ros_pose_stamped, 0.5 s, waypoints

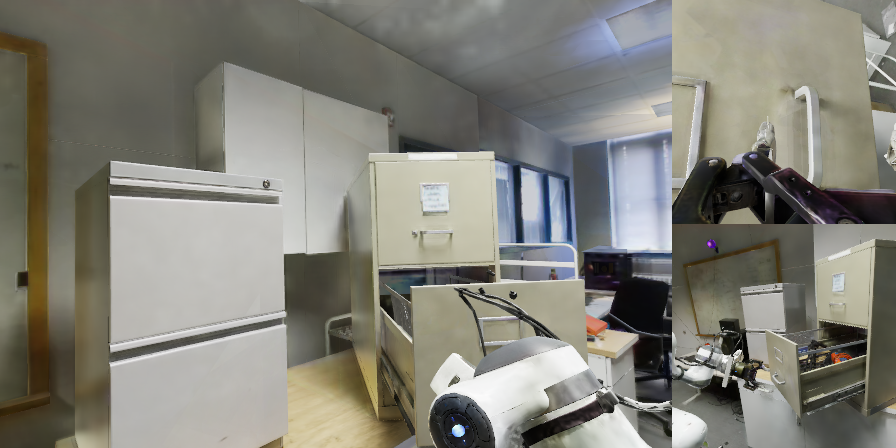R 364 -106 227, 31 -90 -30, -30 21 -93, 76. Camera 42 513 531, 80 -60 4, -59 -80 -3
pose: {position: {x: 0.3636, y: -0.1059, z: 0.2270}, orientation: {x: -0.220, y: 0.777, z: -0.589, w: 0.032}}
gripper: {position: 0.0764}

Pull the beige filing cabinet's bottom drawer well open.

pose: {position: {x: 0.3562, y: -0.0890, z: 0.2344}, orientation: {x: -0.220, y: 0.776, z: -0.590, w: 0.026}}
gripper: {position: 0.0824}
